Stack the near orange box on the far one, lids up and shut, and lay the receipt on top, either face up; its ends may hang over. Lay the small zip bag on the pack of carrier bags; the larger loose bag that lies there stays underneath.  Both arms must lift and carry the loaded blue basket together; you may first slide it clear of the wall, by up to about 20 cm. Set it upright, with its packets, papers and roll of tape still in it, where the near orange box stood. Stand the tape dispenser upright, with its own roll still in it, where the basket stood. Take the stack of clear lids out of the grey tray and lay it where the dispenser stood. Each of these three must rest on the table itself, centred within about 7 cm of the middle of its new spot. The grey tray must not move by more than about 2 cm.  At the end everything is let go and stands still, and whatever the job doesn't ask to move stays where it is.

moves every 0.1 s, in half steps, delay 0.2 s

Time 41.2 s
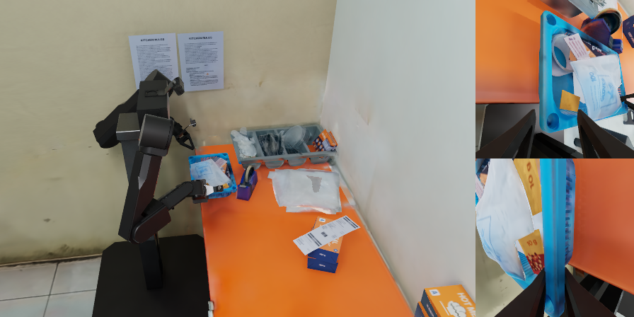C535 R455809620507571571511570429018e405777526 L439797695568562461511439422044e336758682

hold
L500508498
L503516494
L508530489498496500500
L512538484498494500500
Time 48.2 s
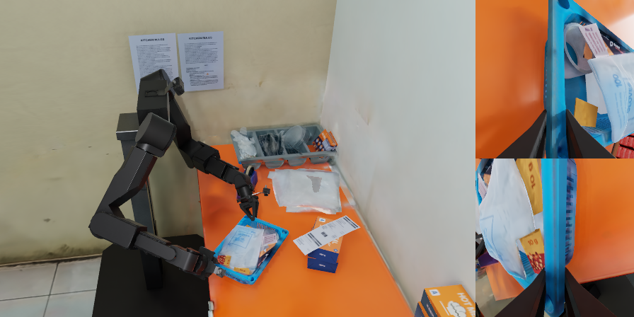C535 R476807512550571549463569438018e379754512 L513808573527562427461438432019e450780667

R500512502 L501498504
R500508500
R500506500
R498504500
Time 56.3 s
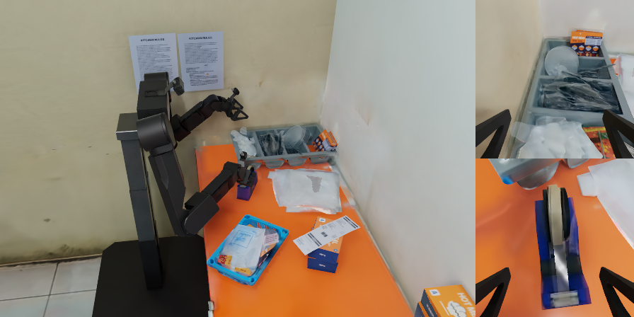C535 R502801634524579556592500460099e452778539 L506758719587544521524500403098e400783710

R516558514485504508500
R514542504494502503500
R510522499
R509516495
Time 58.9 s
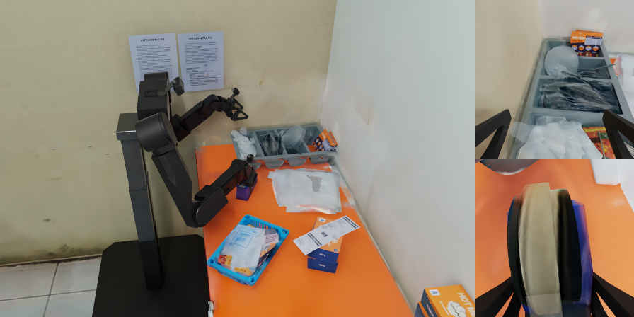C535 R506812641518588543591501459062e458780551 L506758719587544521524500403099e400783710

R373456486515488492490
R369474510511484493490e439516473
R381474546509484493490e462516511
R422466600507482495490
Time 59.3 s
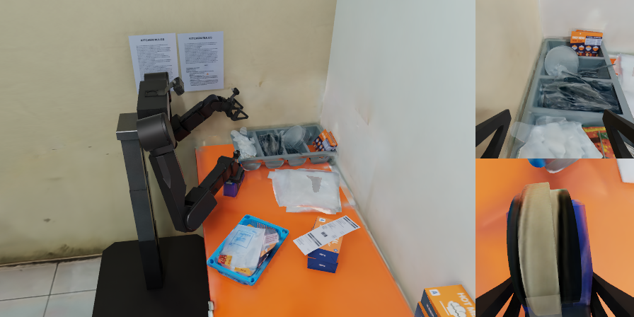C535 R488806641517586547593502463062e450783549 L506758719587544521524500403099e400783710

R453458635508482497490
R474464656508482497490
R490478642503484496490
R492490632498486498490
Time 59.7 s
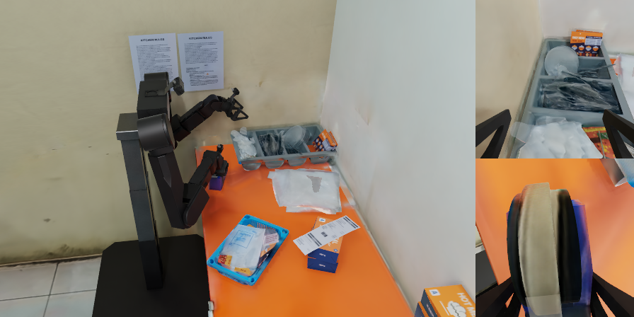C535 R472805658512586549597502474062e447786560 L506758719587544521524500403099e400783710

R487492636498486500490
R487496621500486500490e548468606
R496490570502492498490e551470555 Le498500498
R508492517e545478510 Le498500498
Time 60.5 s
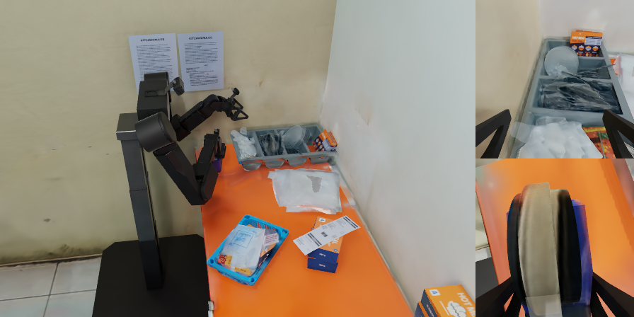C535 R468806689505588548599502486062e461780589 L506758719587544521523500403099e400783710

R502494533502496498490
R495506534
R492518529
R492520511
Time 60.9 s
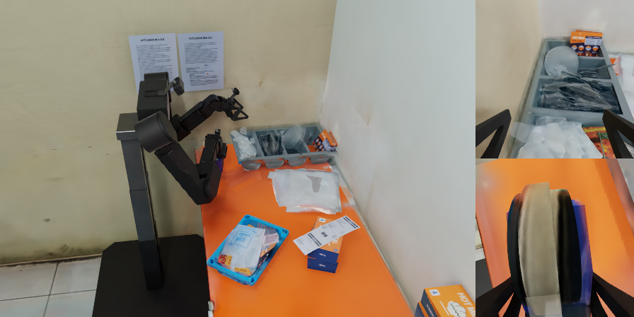C535 R469807691506587548599500487062e465778589 L506758719587544521523500403099e400783710

R495522505e518488504
R493518505e518488504
R500520502
R508514497
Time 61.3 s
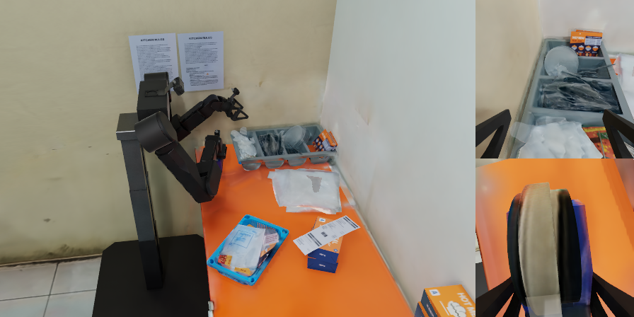C535 R468810693505587549599501488062e466777591 L506758719587544521523500403099e400783710

R506510497
R506506497
R506506497
R506506497
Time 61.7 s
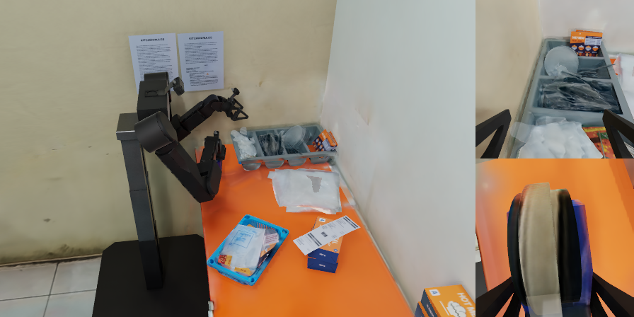C535 R467811694505587549599501489062e466776592 L506758719587544521523500403099e400783710

R506506497
R506504497
R505504497
hold
hold
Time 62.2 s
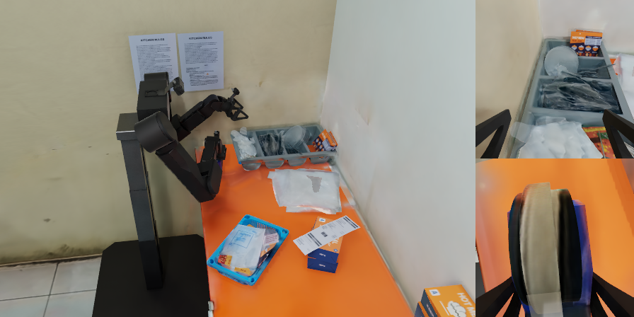C535 R468812694505587549599501488062e467776592 L506758719587544521523500403099e400783710

hold
R500500500500500500539
R500500500500500500539
R500502498500500500535
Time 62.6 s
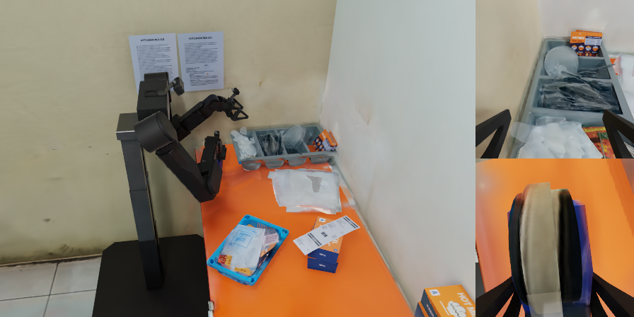C535 R468811694505587549599501488065e467776592 L506758719587544521523500403099e400783710

R494504497498500502514
R492504499
R494504499
R494506497
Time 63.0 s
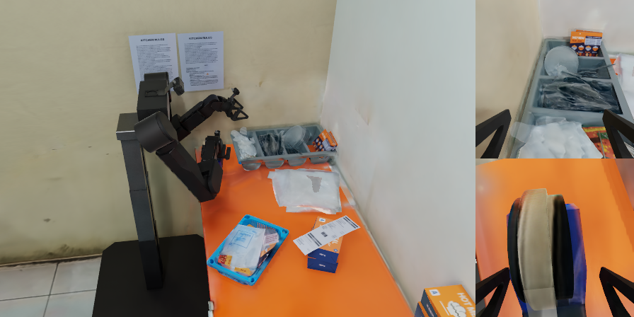C535 R469811694506587549599500488099e468775592 L506758719587544521523500403099e400783710

R497484492506500499500
R496462487510500499500
R498428471519502497500
R503410460525504497500
R513414421525512495500
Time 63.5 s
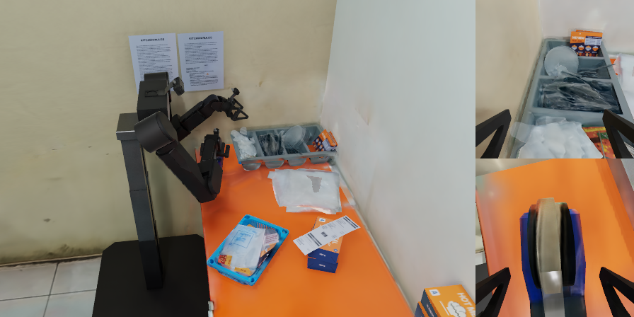C535 R468806693506584553599500488099e468776589 L506758719587544521523500403099e400783710

R519428392521518495500
R525454360515526496500
R533466351511530495500
R533470349511530495500
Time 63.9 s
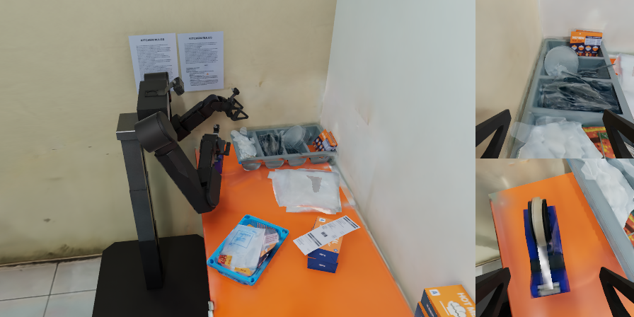C535 R471791678514576563598499479099e466778572 L506758719587544521523500403099e400783710

R535470347511530493500
R535470347509532493500 L526510500497496508500
R535472345507532493500 L553520499494494515500
R535472347509530493500 L604532494491490523500
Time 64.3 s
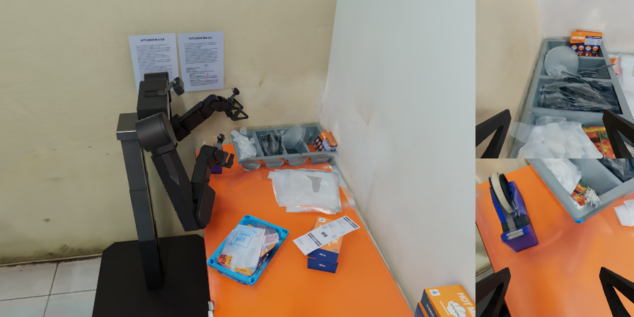C535 R479787649530571563591498459099e458777545 L506758719587545522524500403099e403783709

R535474345507532495500 L631556488487488535500
R536476343505532495500e419426370 L648564480481490538500
R533474347507530493500e416414377 L645568488482488540500
R534476343505532493500 L637576491484486544500
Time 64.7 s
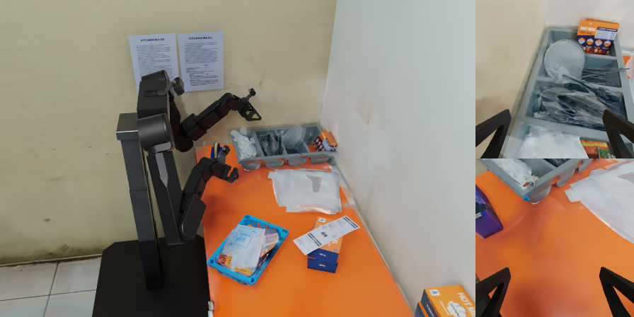C535 R487782620547566560580498440099e447766518 L525762720576560526532499405099e425781708

R536476341501532494500 L633580488484488546500
R534476355501528494500 L600584490484494540500
R530478367501526494500 L565592499487498539500
R522486400499520496500e464412457 L528586502490498531500
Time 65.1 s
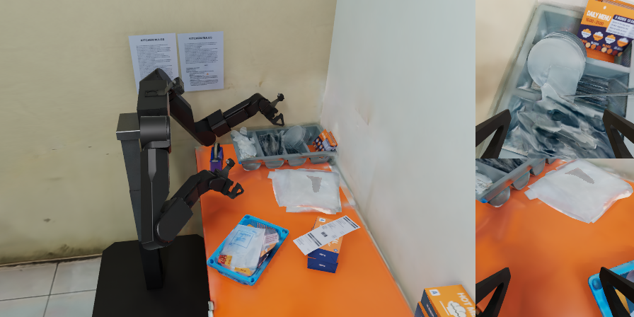C535 R494777591561560552565501424099e433747497 L551771719557579524541498409099e453771704

R516492426496514497500e473440474 L514570500491500525500
R511498463500508498500 L507536491494502511500
R505506478494502499500 L505514491
R508504487 L501508490
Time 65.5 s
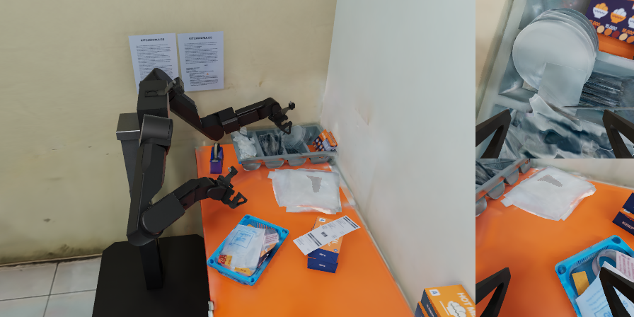C535 R497773574568557546555502416099e427730488 L557784721541589520543500410099e462764704

R508504487 L501506490
R508504487 L501506490
R508504489 L501506492
R505504491 L499506494
R503504494 L498506498
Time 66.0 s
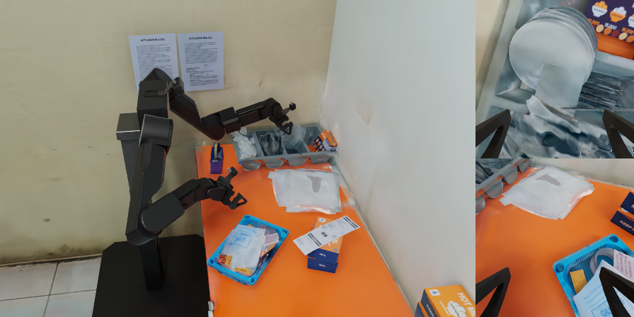C535 R497773573568557546555501416099e426729487 L558784720541589519542500409099e463764704

R501502496 L498504498
hold
hold
hold
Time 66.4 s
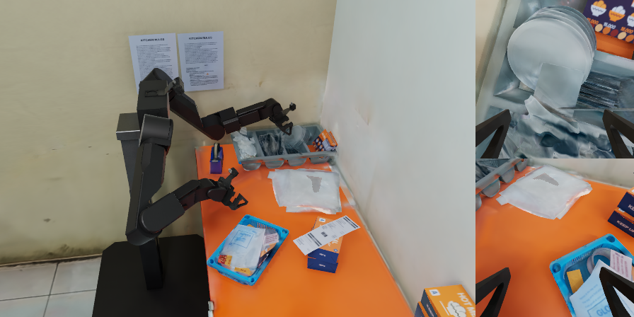C535 R498774572569557545554500416099e427729487 L558785720541589519542500409099e463764704

hold
L500510502500504502500
L499520506500510500500
L496534514500510502500
L489544521502508502500
L486550526
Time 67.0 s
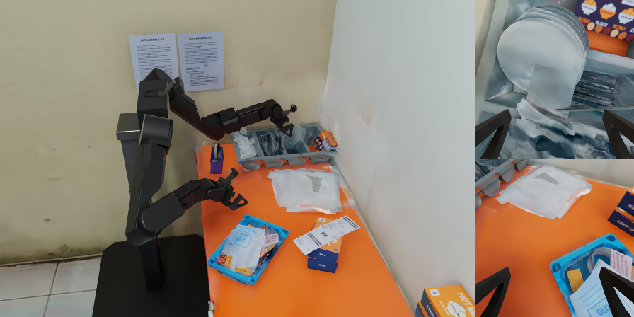C535 R498774572569557545554500416099e426729487 L560786718543589515537498407099e463764704

L486548528
L489534519
L492522517
L492512517
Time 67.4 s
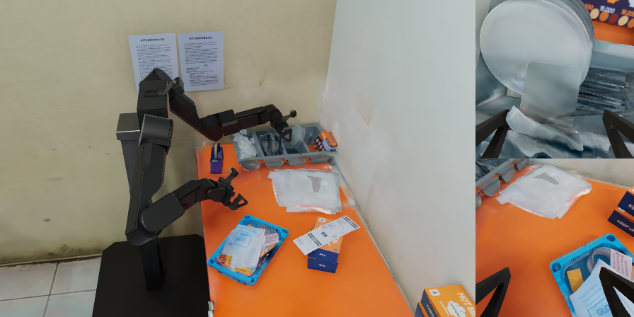C535 R498774572569557545554500416099e426729487 L559794719543589514534499406099e461765704

L492508515
L494504515
L494504515
L492504515
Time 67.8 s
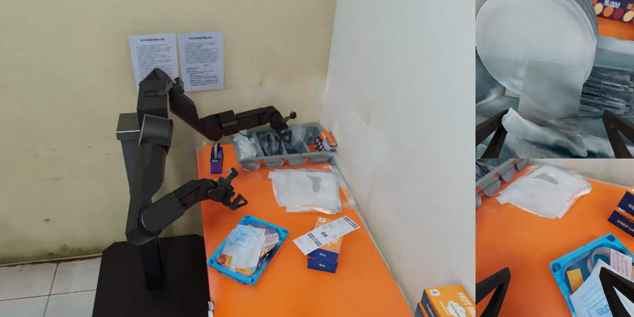C535 R498774572569557545554500416099e426729487 L559796719543589514534499406099e461765704

L494502515
L494502515
L496500512
L497500506
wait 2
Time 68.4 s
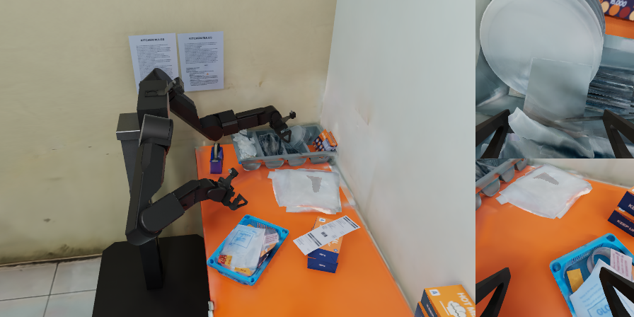C535 R498774572569557545554500416099e426729487 L558796720542589515534500406099e461765705

hold
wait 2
L500498502500500500494
L500498500500500500494
L502500500500500500488
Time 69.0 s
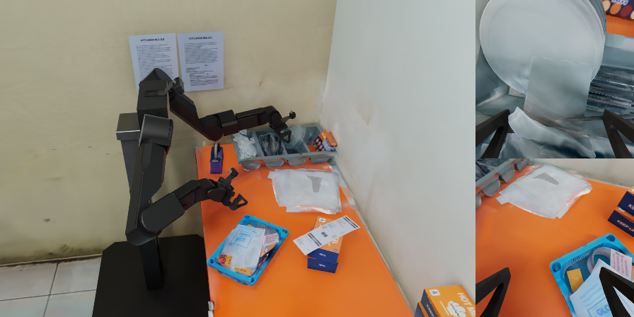C535 R498774572569557545554500416099e426729487 L558796721542589515534500406098e461766705

L500500500500500500488
L500498498500500500488
L500498500500500500488
L500500500500500500488
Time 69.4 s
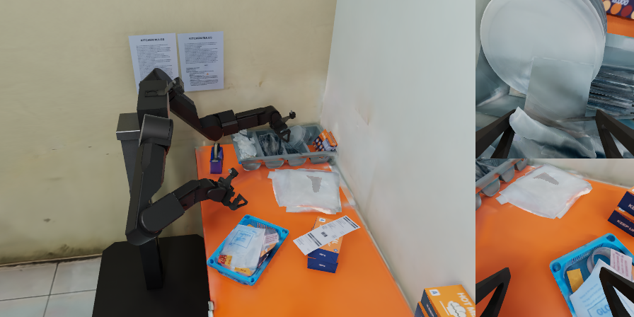C535 R498774572569557545554500416099e426729487 L558796721542589515534500406081e460766705

L500500500500500500488
L500500500500500500488
L502500500500500500494
L502500500500500500494
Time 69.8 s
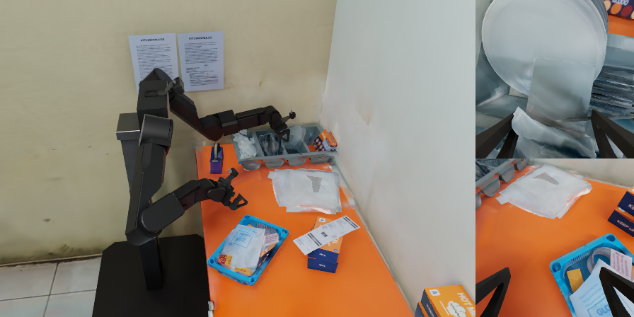C535 R498774572569557545554500416099e426729487 L558796721542589515534500406074e460766705

L502482500501500496494
L502466500503502494504
L502438500504502488500
L502414502507504481500
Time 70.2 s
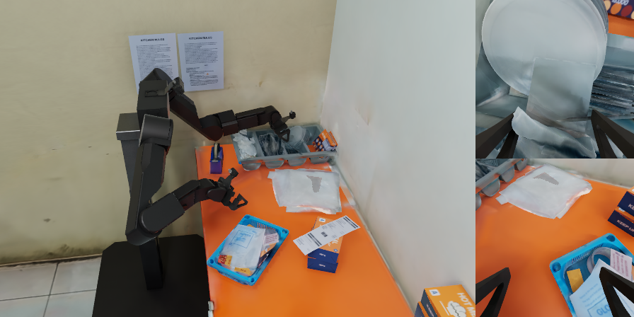C535 R498774572569557545554500416099e426729487 L558796721542589515534500406074e460766705

L493400491509506475500
L483396477510508473500
L448424438508512471500
L420448408506514469500
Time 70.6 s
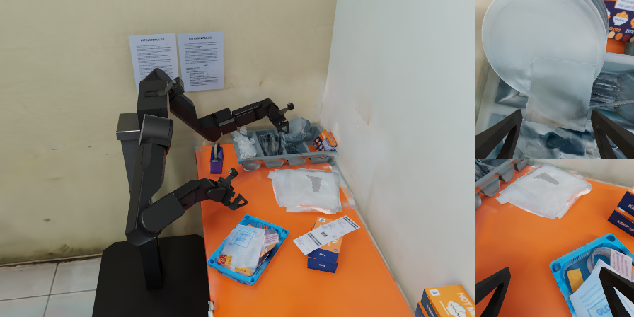C535 R498774572569557545554500416099e426729487 L557782720551584517532500405074e457768706

L401472383506518471500
L403474370506520473500
L407462372504520472500
L406462378504518472500
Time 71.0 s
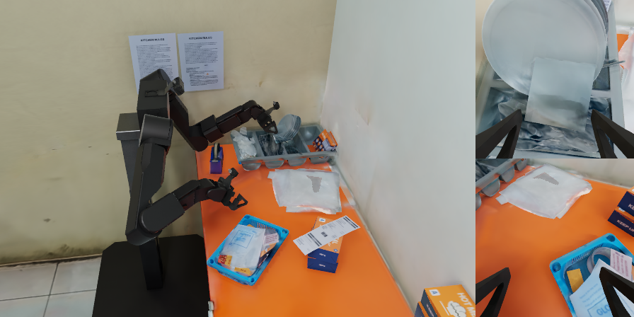C535 R498774572569557545554500416099e426729487 L541776705565574515523500403074e441779701

L402474379503518478500
L398484373498520484500e407528455
L400486377498520486500e411522455
L400490379499522490500
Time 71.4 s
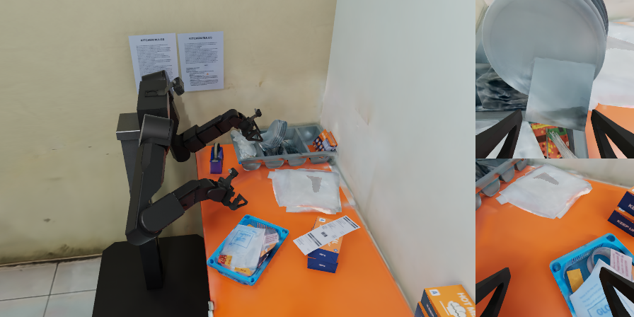C535 R498774572569557545554500416099e426729487 L522773683576565509511501401074e422788692

L400496379497520494500
L400498379497520495500
L403512384496520501500
L408524392495518505500
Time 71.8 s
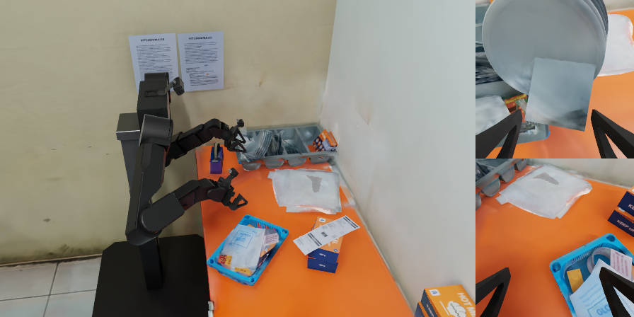C535 R498774572569557545554500416099e426729487 L502775661579562500499502400074e404790684

L434554422497510520500e451496475
L455578445500506532500e482498485
L486582470504504531500
L493590481506500533500
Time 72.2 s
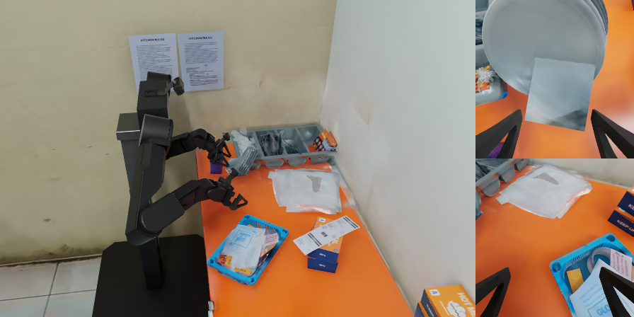C535 R498774572569557545554500416099e426729487 L485783644572569492489499401074e389790677

L498566488503500525500
L502542486500500516500
L507520493501498508500
L511510495e520504505
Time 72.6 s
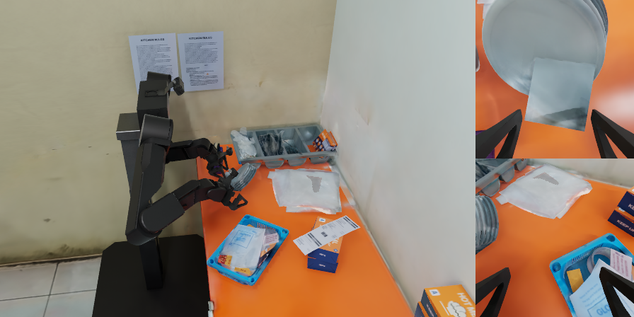C535 R498774572569557545554500416099e426729487 L482799641556582493486501401074e390790676

L511510495498498502500e519502509
L512514498502502502500
L505516497
L504512499
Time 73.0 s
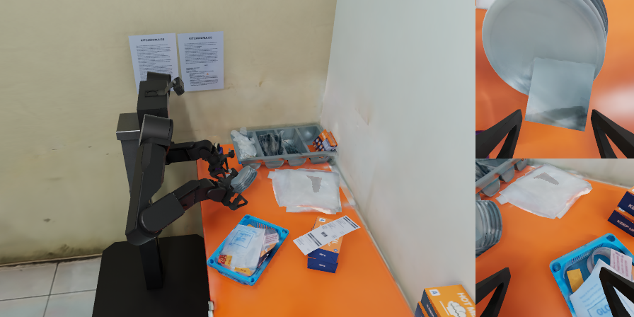C535 R498774572569557545554500416099e426729487 L483802641553585493489499401074e392790676

L506504499
L504502499
L504502499
L504502499
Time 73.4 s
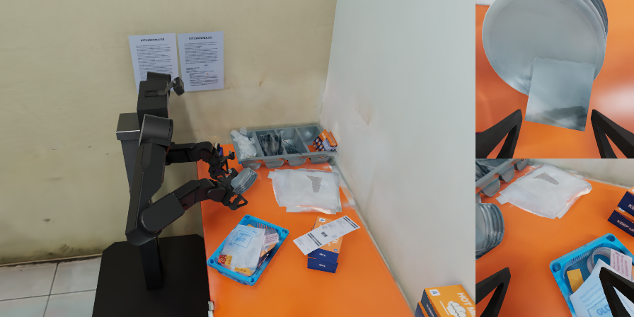C535 R498774572569557545554500416099e426729487 L483803641552585494488500401074e392790676

L504502499
L504502499
L502502498
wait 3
L500502498500500502526
L500502498500500502526
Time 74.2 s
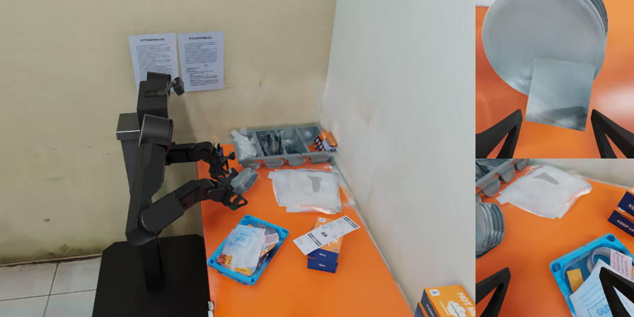C535 R498774572569557545554500416099e426729487 L483803640552585494488500401074e392790677

L502498498500500500519
L502494500
L502494500
L500496500
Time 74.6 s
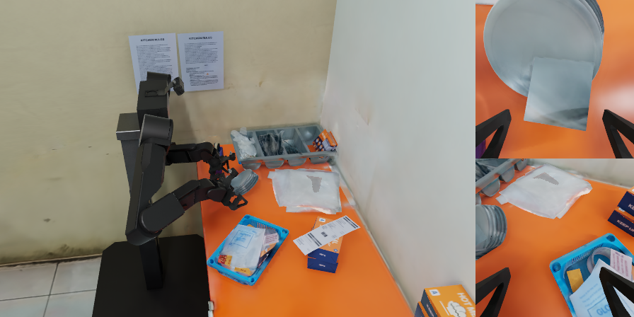C535 R498774572569557545554500416099e426729487 L483804640552585494488501401098e393790677

L502496500
L498482500499496496500
L494466501497492490500
L486434500499484478500
L476410497496476471500
L474386486493470461500
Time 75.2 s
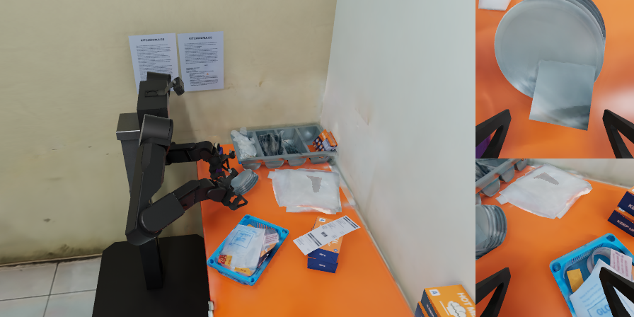C535 R498774572569557545554500416099e426729487 L484801642556583498492503400099e392790675

Re500500500 L485422492496480471500e481496475
Re500500500 L486472484491496493500e510502516
Re500500500 L500496500e527506540
L495448505503486476500
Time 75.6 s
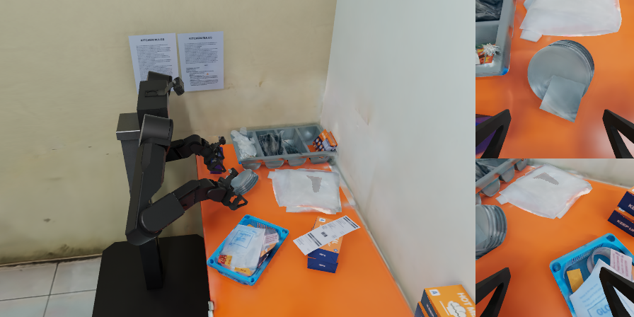C535 R498774572569557545554500416099e426729487 L480784641571570506509500400099e385789668

Re500500500 L494450501503486478500e499500490
L484468486495492489500
Re500500500 L495480493499496492500e510502501
L494474499499492490500
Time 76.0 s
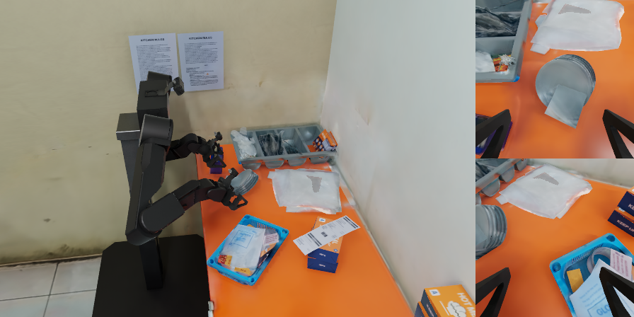C535 R498774572569557545554500416099e426729487 L480778642578562513515502401099e388790670

L500478498501496492500
L498492498
L498496500
L498494498
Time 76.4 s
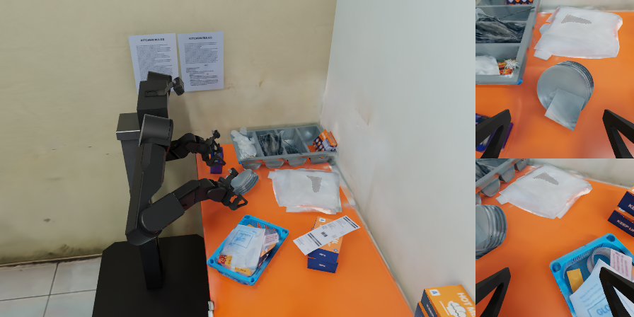C535 R498774572569557545554500416099e426729487 L479775642580558516518501402099e388790670

L498494498
L498494500
L500496500
hold
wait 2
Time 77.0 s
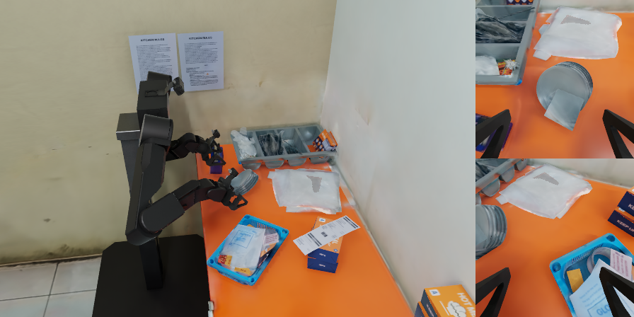C535 R498774572569557545554500416099e426729487 L479774641580558516519501402099e388790669

hold
hold
hold
hold
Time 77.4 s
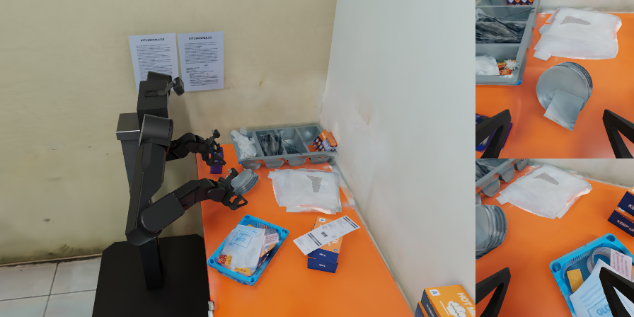C535 R498774572569557545554500416099e426729487 L479774641580557516519501402099e388790669

hold
hold
hold
hold
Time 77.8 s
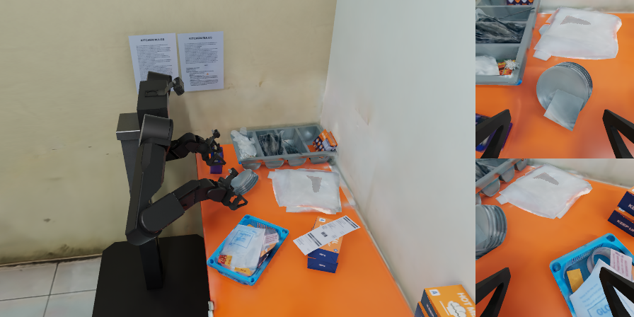C535 R498774572569557545554500416099e426729487 L479774641580557516519501402099e388790669

hold
hold
hold
hold
